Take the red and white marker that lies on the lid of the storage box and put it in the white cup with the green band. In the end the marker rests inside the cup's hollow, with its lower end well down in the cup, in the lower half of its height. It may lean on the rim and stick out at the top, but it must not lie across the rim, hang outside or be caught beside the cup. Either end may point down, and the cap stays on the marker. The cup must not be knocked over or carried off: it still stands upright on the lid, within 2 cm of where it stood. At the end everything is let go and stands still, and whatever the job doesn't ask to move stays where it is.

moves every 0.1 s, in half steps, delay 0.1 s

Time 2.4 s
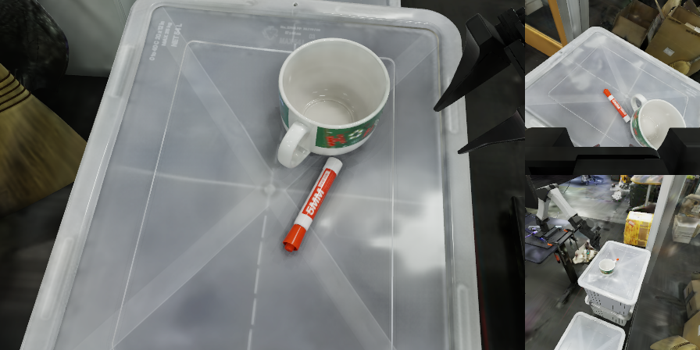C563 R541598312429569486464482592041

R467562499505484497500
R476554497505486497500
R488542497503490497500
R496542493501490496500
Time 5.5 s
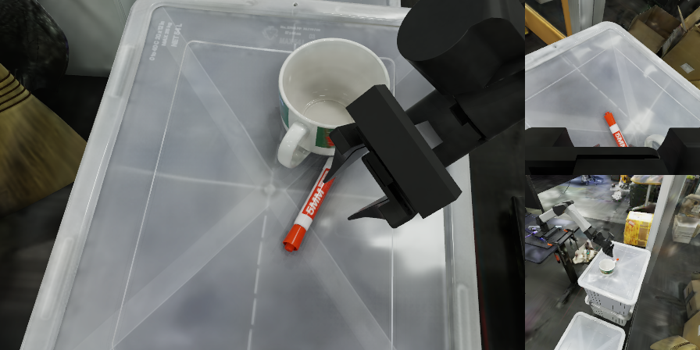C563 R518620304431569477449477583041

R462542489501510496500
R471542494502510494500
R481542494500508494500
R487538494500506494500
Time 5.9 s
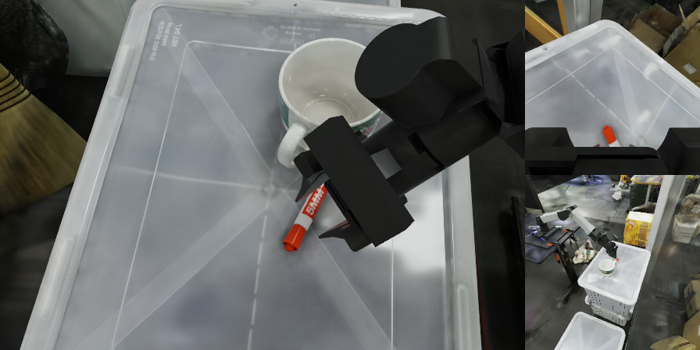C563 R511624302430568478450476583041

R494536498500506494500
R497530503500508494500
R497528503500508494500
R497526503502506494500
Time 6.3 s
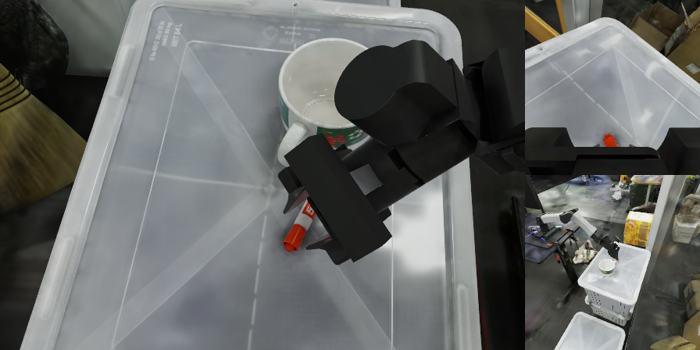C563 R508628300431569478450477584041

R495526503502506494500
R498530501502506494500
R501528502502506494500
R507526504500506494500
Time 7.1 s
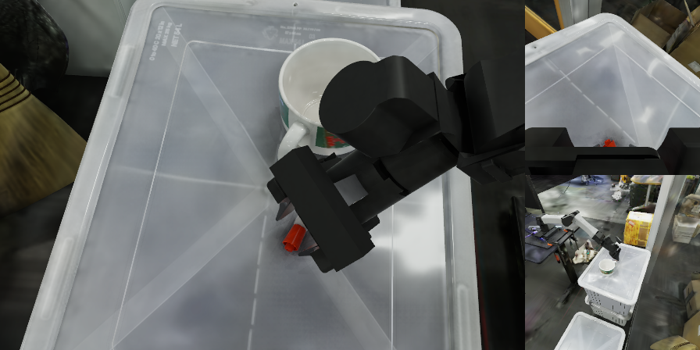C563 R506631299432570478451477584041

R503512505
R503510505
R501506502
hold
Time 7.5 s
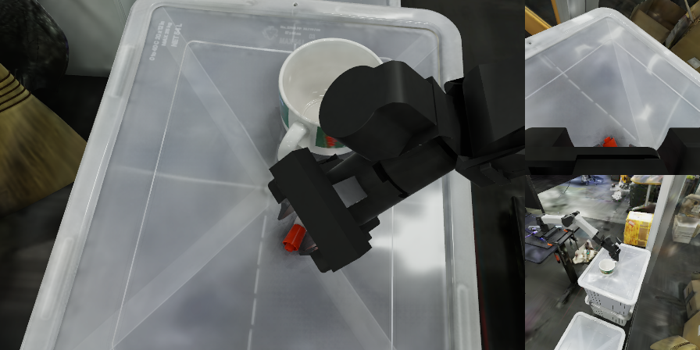C563 R507632300432571480452478585041

hold
R499508502500500500492
R499514502500500500492
R499516502500500500493
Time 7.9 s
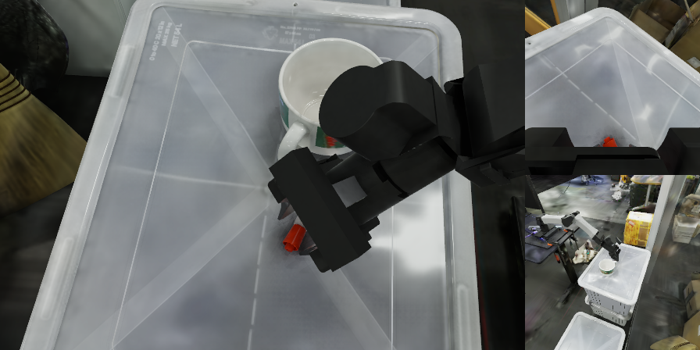C563 R507632300432571480452478585036

R504514499491500495500
R512516495481498488500
R519516491472498482500
R529518487467496476500
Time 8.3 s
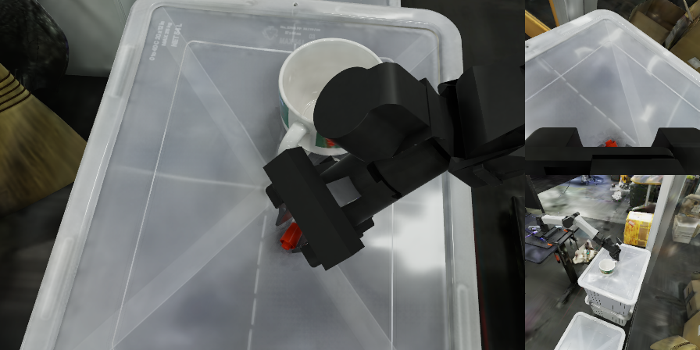C563 R505633299432570479453479586031

R532518490473498478469
R531516492480498482469
R527514491487498486479
R525514493491498489483
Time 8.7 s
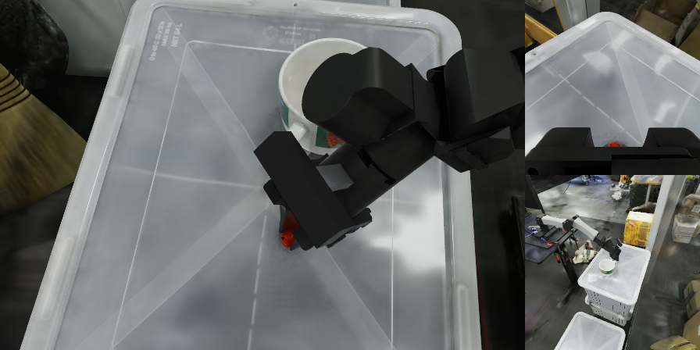C563 R506633298435571472452490587018

R524514495491498489483
R524516495491498489483
R524514495493498490490
R523514494495498490490
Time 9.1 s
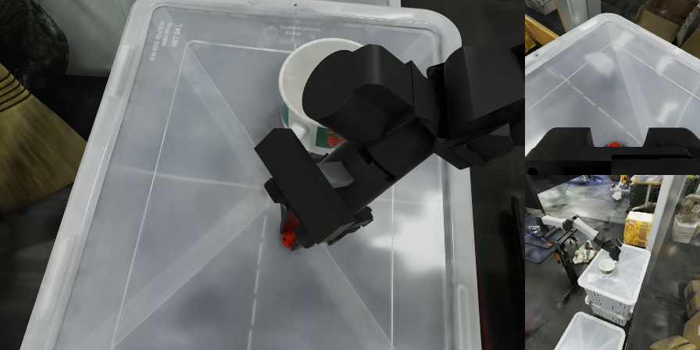C563 R506633298435570470452492587018

R522514496497500489490
R520514497499500489490
R517514499500500492490
R515514500500500492490
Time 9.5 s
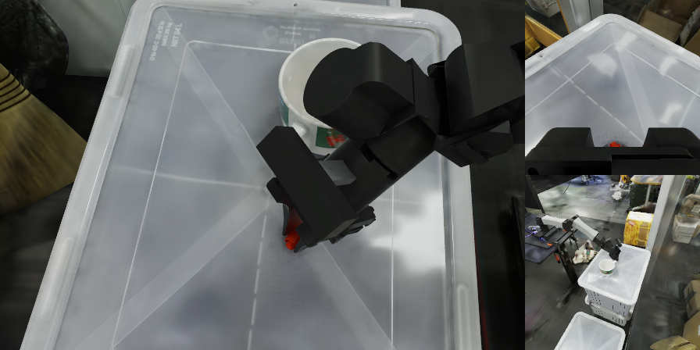C563 R507634297436570468451495587018

R515514500500500492490
R515514500500500492490
R512514501502502492490
R510514501502502494490
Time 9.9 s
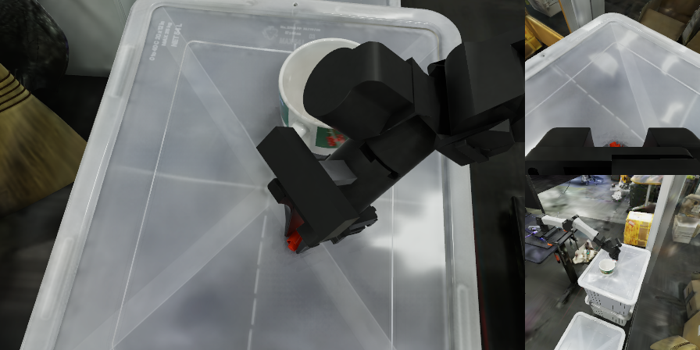C563 R508634297437571467450496587018

R510514503
R508514502
R508514502
R503504497502514501490
R498494493503528505490
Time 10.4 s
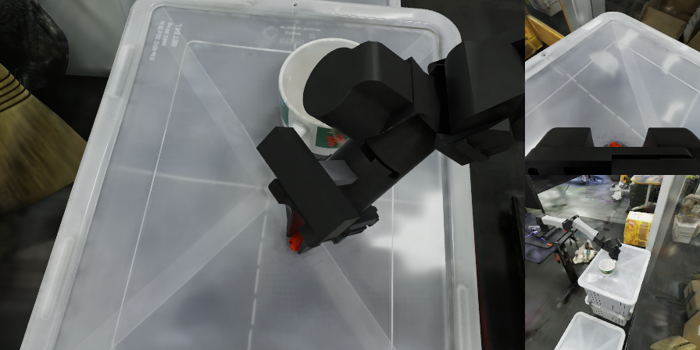C563 R508634297438571467450497587018

R500494492503540505490
R496494491503546505490
R495496488502548507490
R496496486502548507490
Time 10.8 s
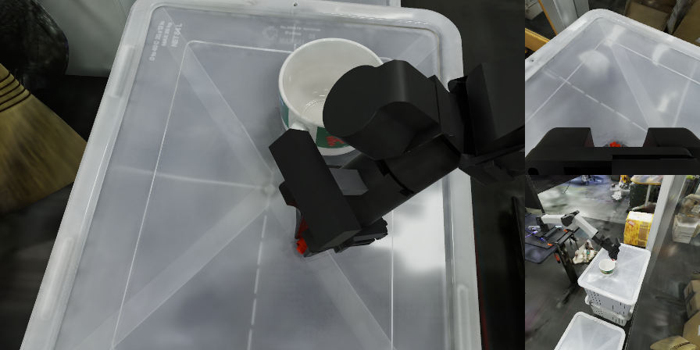C563 R510634296434572477463496593018

R495496488500536506523
R495496490499522504523
R495496490497510503522
R495496482495500505505
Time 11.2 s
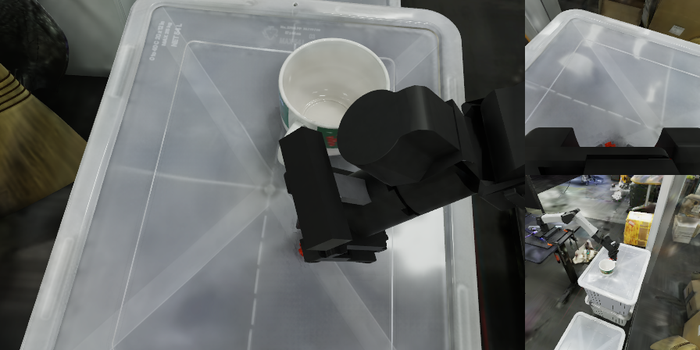C563 R511633298430571494484493599036

R494496477497496503500
R494496477499496504500
R494496477499494504500
R499494481498484499500
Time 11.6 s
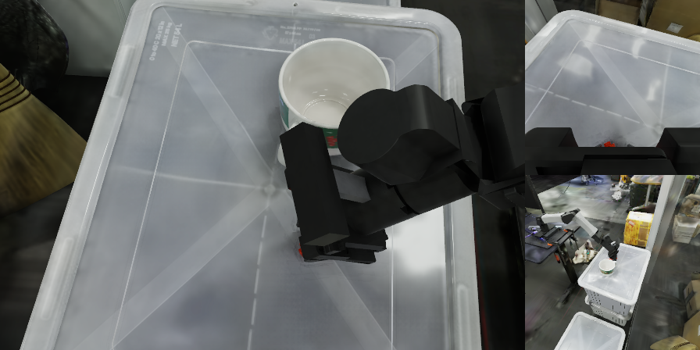C563 R511634298430571495486494599036

R505492483497472495500
R505492483497472495500
R506492485496466491500
R505492489496462491500
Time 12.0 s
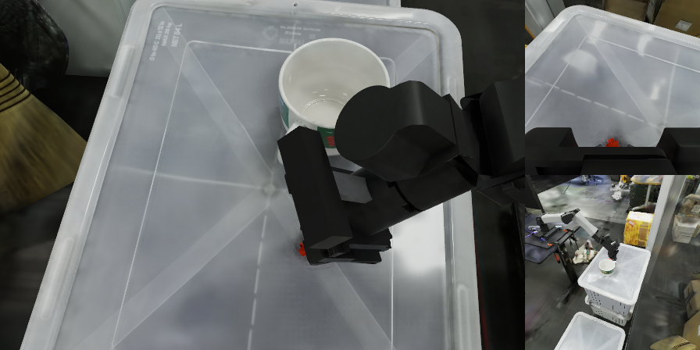C563 R513634297434574490480496598036

R504496495496458491500
R506498502496456491500
R501498502497464495500
R502496501498474499500
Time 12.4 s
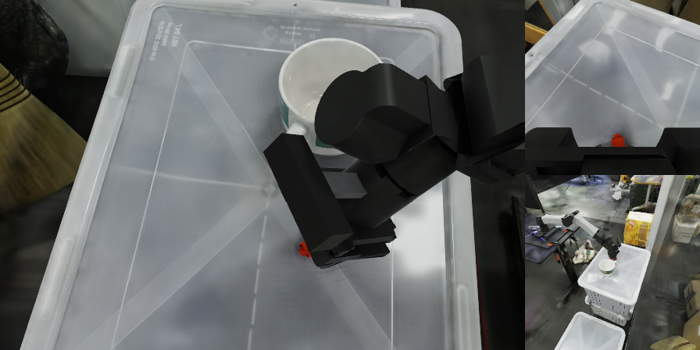C563 R514634295442579479467500594036

R499496502501484502500
R494496500500488506500
R494496500503492505500
R494496500501492504500
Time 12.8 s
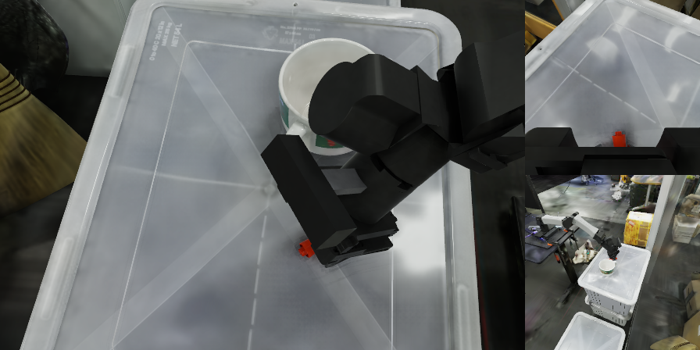C563 R515634296445579473459503591036

R493496502501494504500
R491496502501496504500
R489496501500498506500
R489496503
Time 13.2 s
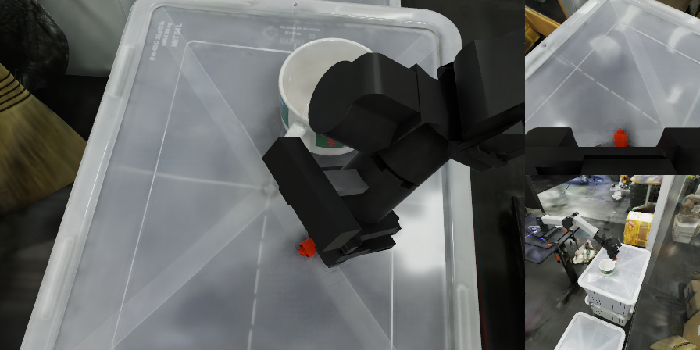C563 R516634295447580472456502590036

R489496503
R489496503
R489496501
R489496501
R489496501
R489496501
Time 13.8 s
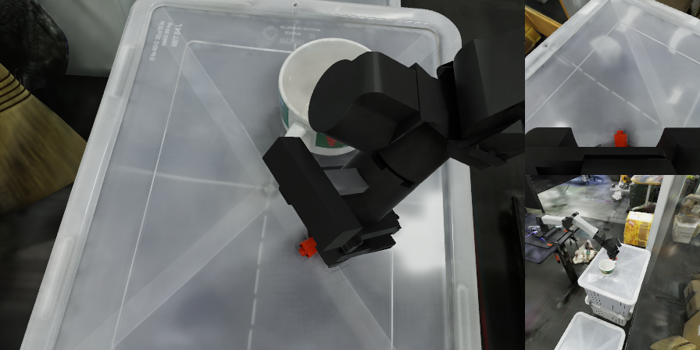C563 R516634295447579471456503590036

R489496501
R489496501
R488498507503502505487
R486498513503502505487
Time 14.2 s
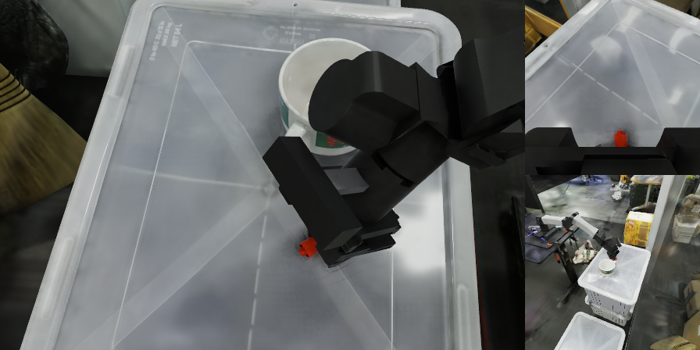C563 R516634295447579471456503590036

R484498518503502505488
R486498521503502505505
R488498519503502503480
R491498518505502504480
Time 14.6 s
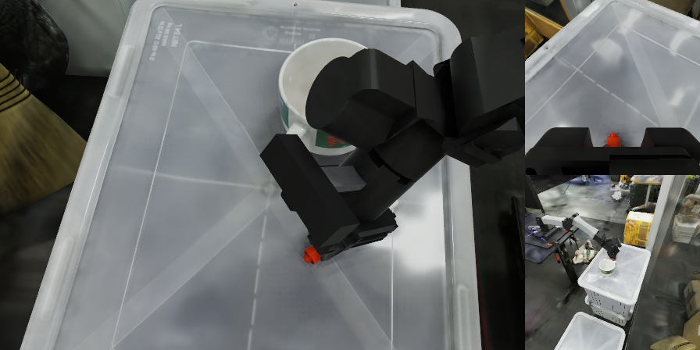C563 R515634295446578469455504589017

R493498517506502502486
R494498515506502502486
R494498515506502502486
R494498515505502504490
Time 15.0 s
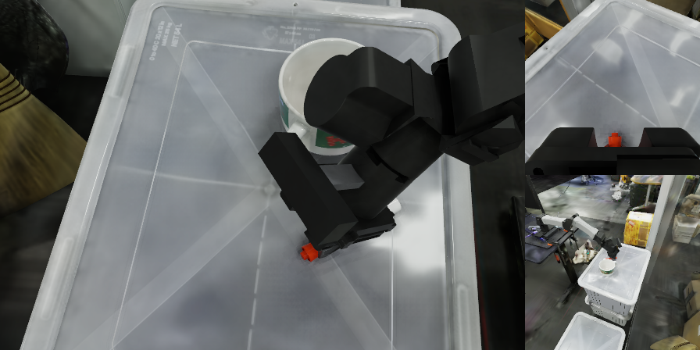C563 R514634296446578469455504589014

R494498515505502504490
R494498515505502504490
R494498515505502504490
R494498515505502504490
R494498513505502504490
R494498515505502504490
R494498515505502504490
R493474509502502507490
R493450504501502511490
R492414500496502520490
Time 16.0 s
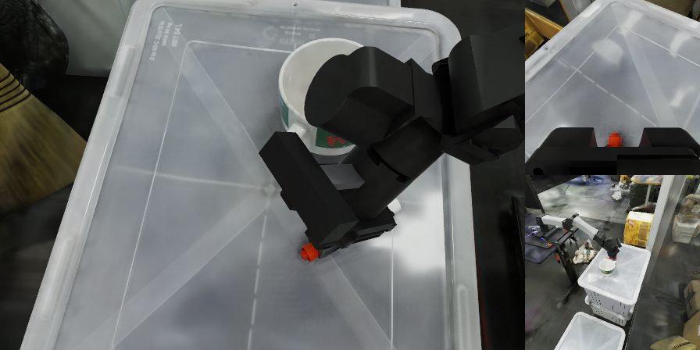C563 R514634296445578469455504589014

R491376495490502526490
R484330499483502537490
R456332500484500541490
R431340501490500543490
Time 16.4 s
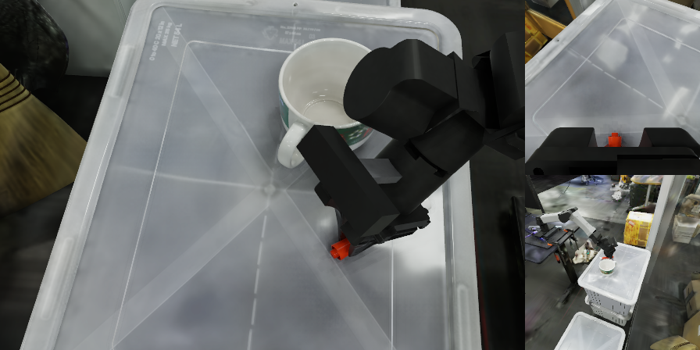C563 R522633295446578468456507590014

R423362499495500540490
R443340494488498542490
R459356490488498534490
R457318511481496544490
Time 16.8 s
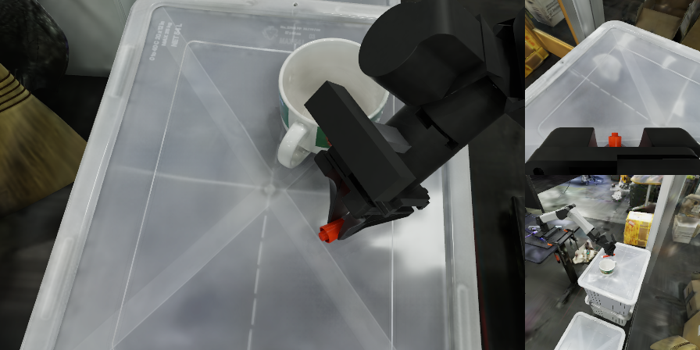C563 R519623297438570466456505590014

R446328516485498544490
R451348513489498538490
R452330522485498544490
R462354508488496536490
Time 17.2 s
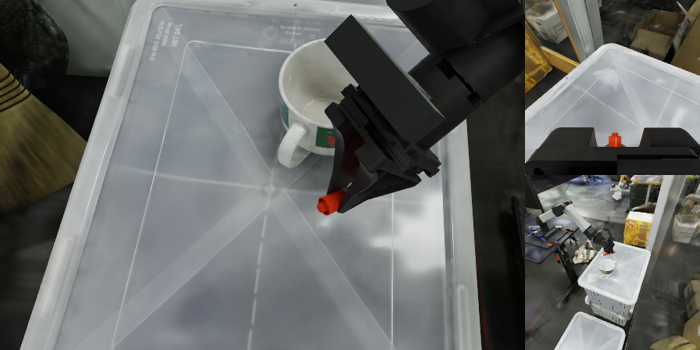C563 R516613300430561463457505590014

R458344536483494543490
R455356535487496540490
R447344562484496548490
R454356545488496540490
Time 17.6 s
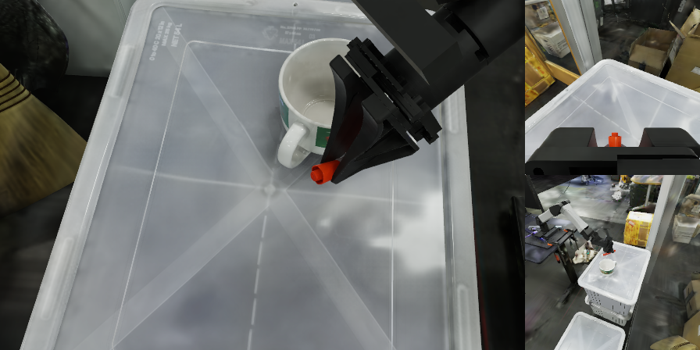C563 R514606305425552459456508590014

R446366545488494542490
R440380541488492542490
R441396539488492540490
R452422536490492535490
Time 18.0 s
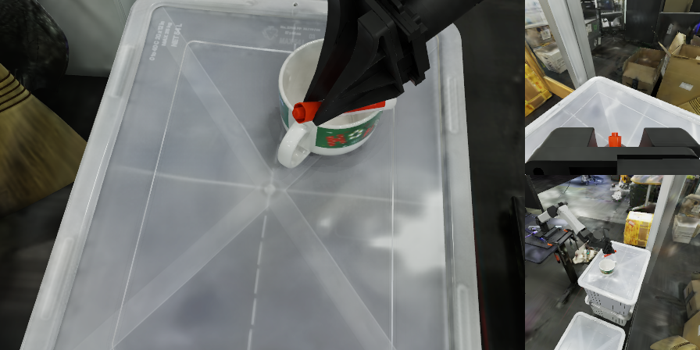C563 R509598314419540458457507590014

R473446521491494523490
R478456512493492519490
R475450507493492519490
R469442508494492521490
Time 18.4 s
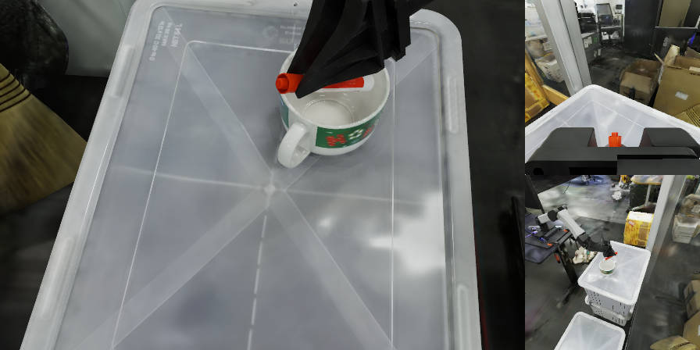C563 R505596321416531456456507589014

R470438510496494522490
R473438513496496520490
R475440514496496520490
R476442512496496520490
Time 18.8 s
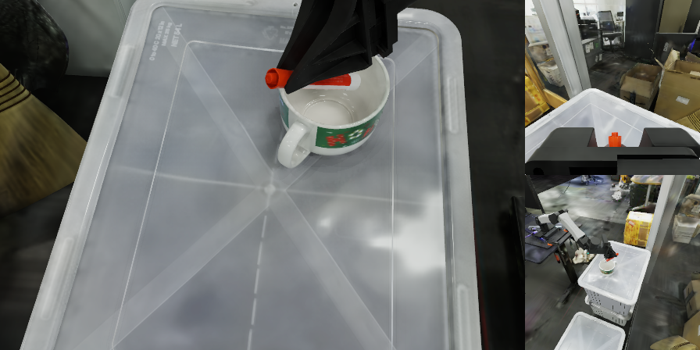C563 R502597323415526455455508589014

R478444510497494518490
R482444505498494516490
R483442501500494515490
R484440498500496515490
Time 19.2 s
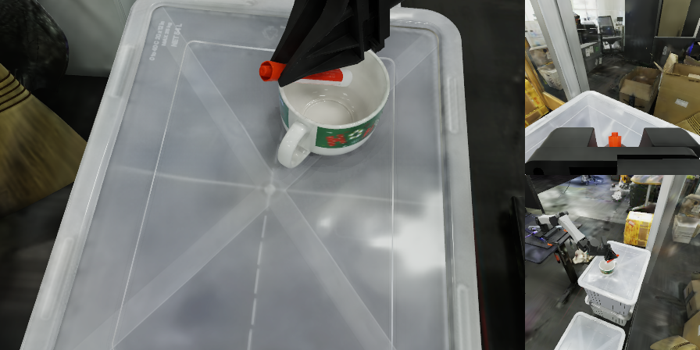C563 R501597325414523454455508589014

R485440496500496515490
R485440496501496513490
R487444496501496513490
R487446496501496511490
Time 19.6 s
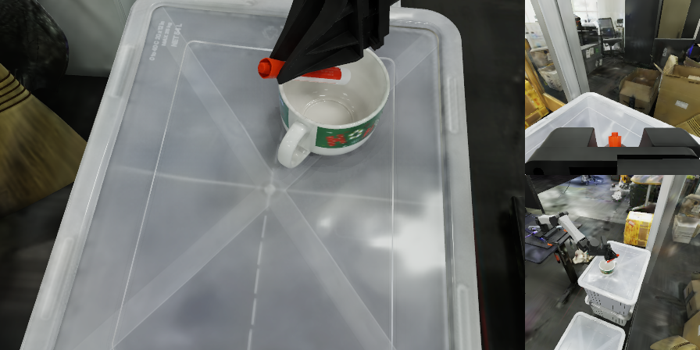C563 R501596325414522454454508589014

R490456497502496509490
R494468498500498506490
R497478497
R498484499
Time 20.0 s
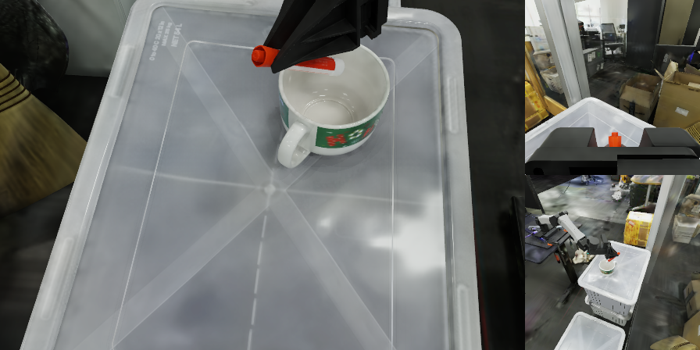C563 R499592324414519452452506588014

R498486499
R498486499
R498486499
R498486499
R500488500
R500488500
R500490500
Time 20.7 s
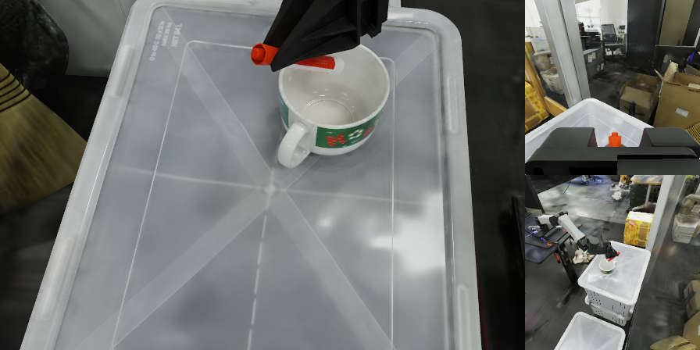C563 R499591324414518452452506588014

hold
R502508501
R502514501
R502516499
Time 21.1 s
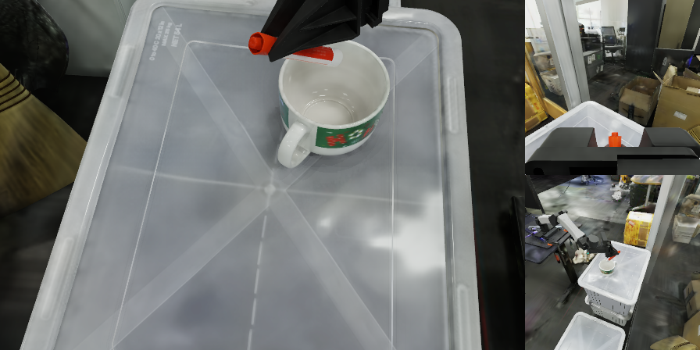C563 R499588325414517452452505588014

R502516499
R502514499
R502514501
R502512501
R502512501
R502512501
R514530508
R527548514498500501490
R538568521497500503490
R535562529498500508490
R524540532499500512490
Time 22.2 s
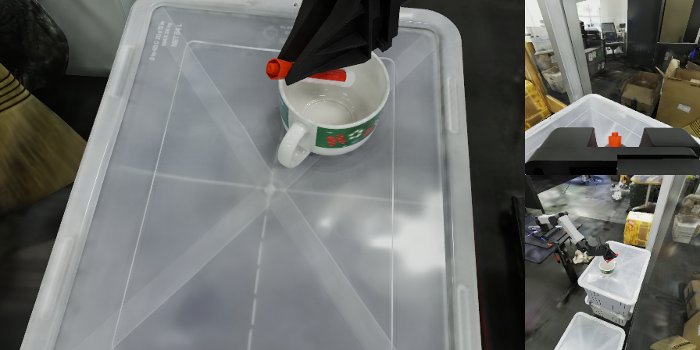C563 R503597325414519452453508588014

R518538526501500513490
R519548514500498508490
R520560504
R520562502
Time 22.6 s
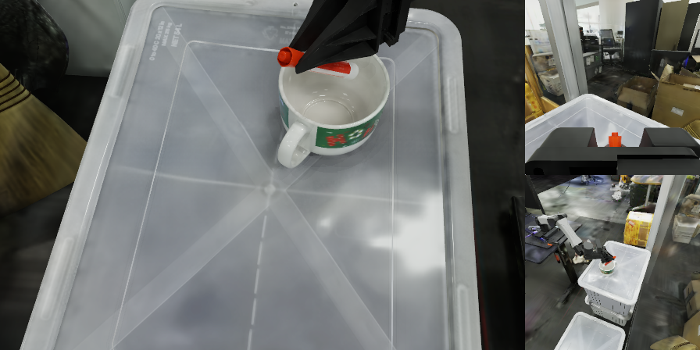C563 R505599329413514453453504588014

R518554503
R517546507
R514542508
R516544509
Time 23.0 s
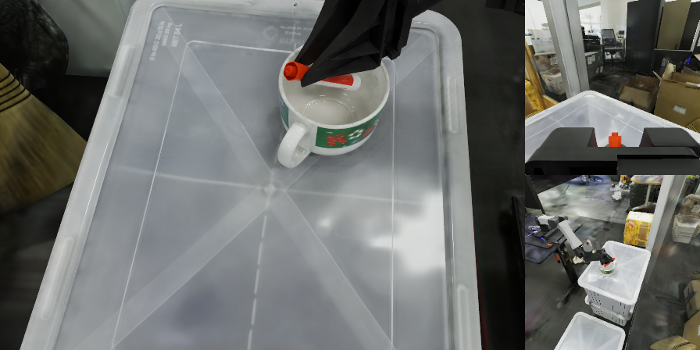C563 R506603329413513452453504588014

R517550507
R519552506
R515548504
R514542502
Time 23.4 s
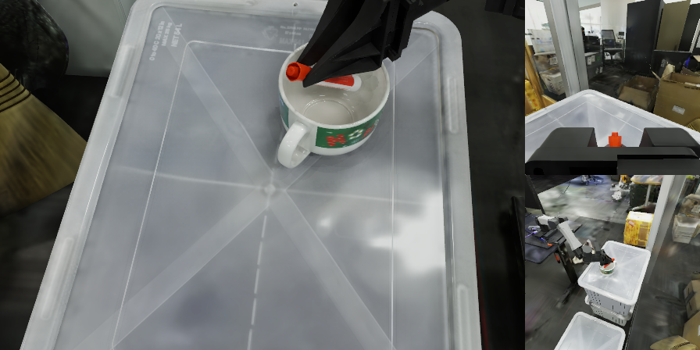C563 R507604330413513453453503588014

R512536503
R510532503
R510532503
R510532503
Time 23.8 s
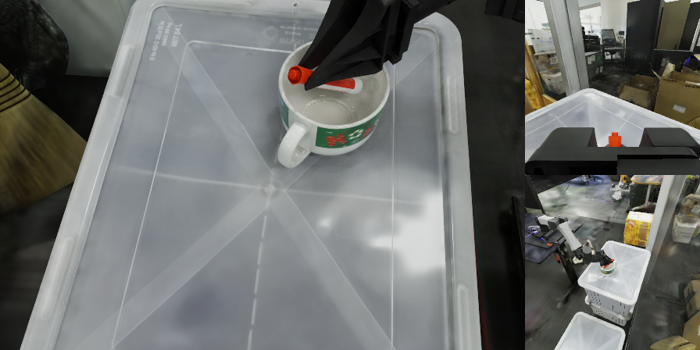C563 R508606330413513452452504588014

R510528503
R505516504
R501502502
R498492501
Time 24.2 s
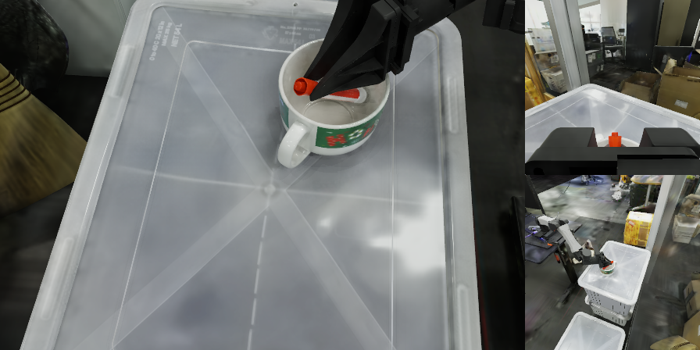C563 R509611330413514452452506588014

R496490499
R496490499
R496490499
R496490499
R496492499
R496492499
R496492499
R496492501
R496492499
R496492499
R498492501
R498492501
R498492501
R498492501
R498494501
R498494501499500502518
R498494501499500502518
R499496502499500502518
hold
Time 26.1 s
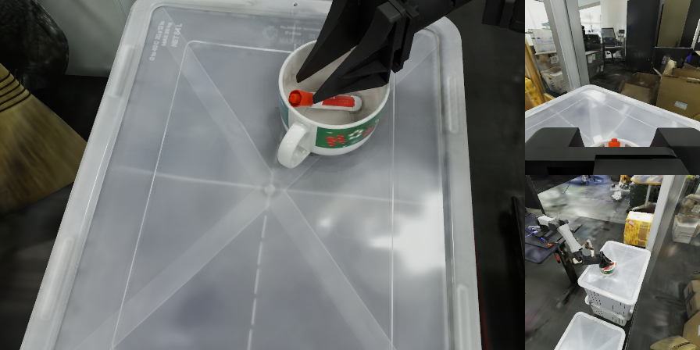C563 R509610330413513452452505588029

hold
R501504498
R513494506
R526486512
R545474523
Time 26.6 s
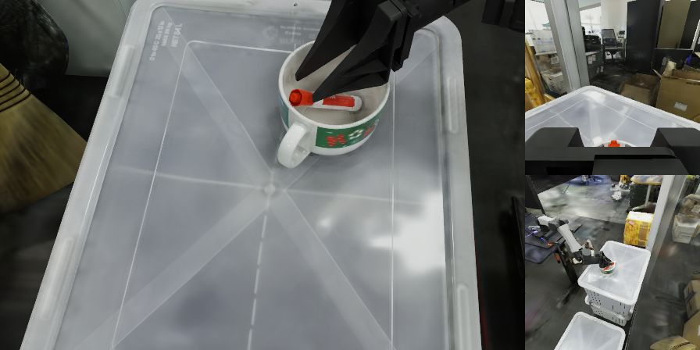C563 R509609330413513452452505588029

R558458537
R567436550503502503540
R571422556504502507540
R571424551506500508533
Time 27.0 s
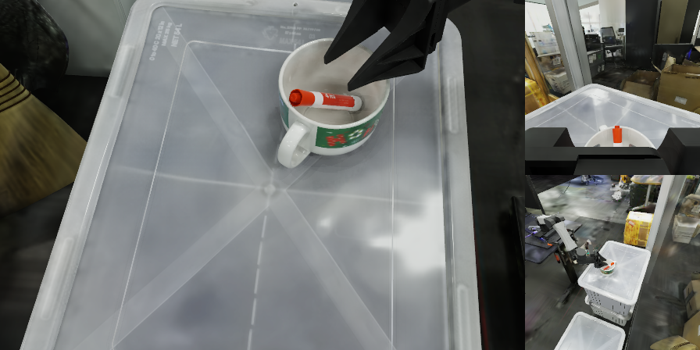C563 R519606335413514452453510588051

R567434542506498508512
R545462523505496504505
R527484506504496501505
R512500495502496501505
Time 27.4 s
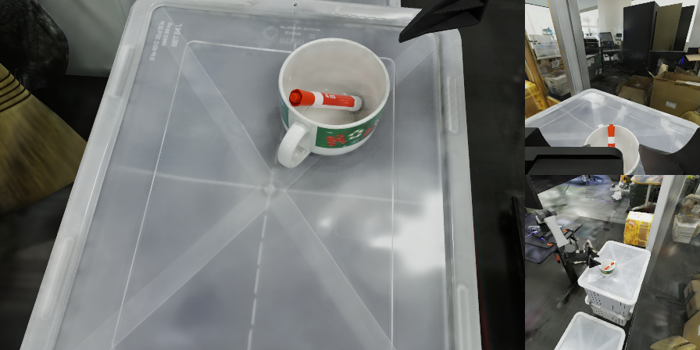C563 R527595343412512454454506589068

R511508491501496498505
R511508491499498498505
R509508492501498498505
R508506494501498498505
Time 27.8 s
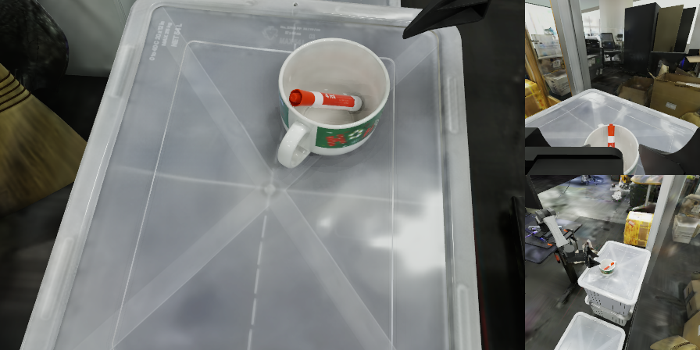C563 R528595343413512453453506588068

R502498499502500501505
R501496498500500500505
R500496500500500500505
R498496499500500500505
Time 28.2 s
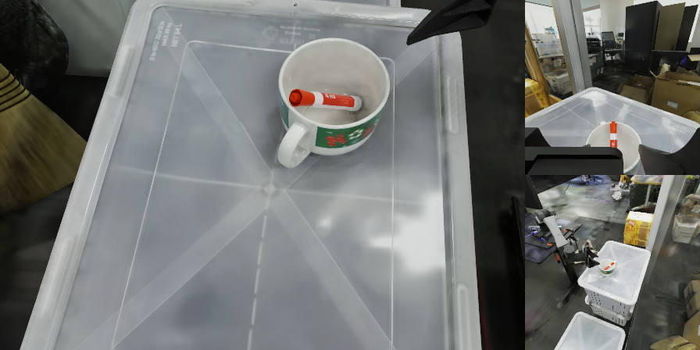C563 R529596342413512452453506588068

R500496500500500500505
R500498500500500500505
R500498500500500500505
R500502500499500498505
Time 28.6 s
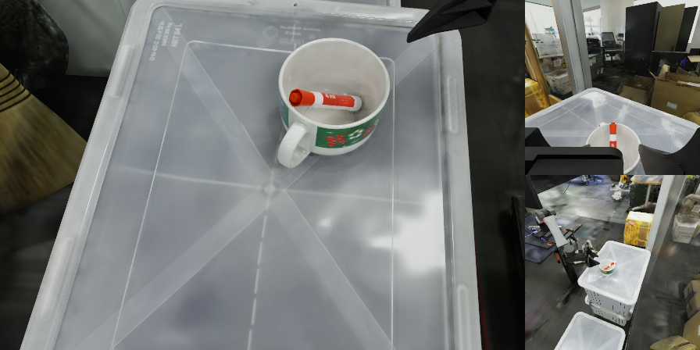C563 R528595342413512452453505588068

R500502500499500498505
R500502500499500498505
R500500500500500500505
R498500501500500500505
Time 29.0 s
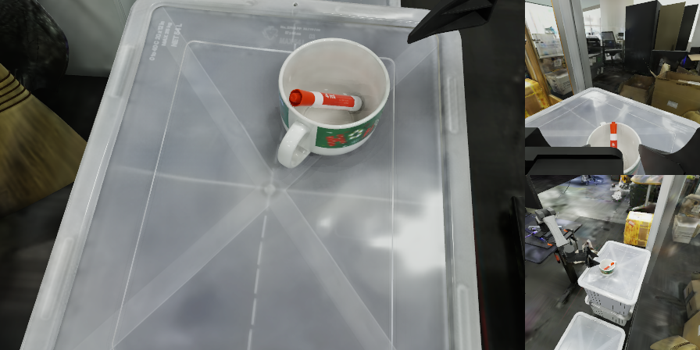C563 R529596342413513452453506588068

R498498501500500500505
R498498501500500500505
R498498501502500501505
R498498501501500502505
R498498501501500502505
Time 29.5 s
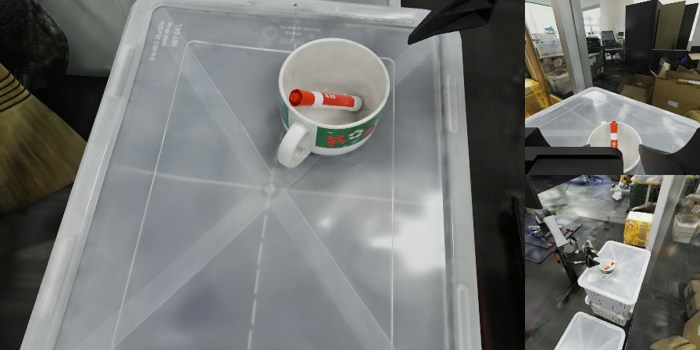C563 R529596342413513452453506588068

R498496501501500502505
R498496501501500502505
R498496501501500502505
R498496501501500502505
R498496501501500502505
R498496501499500502505
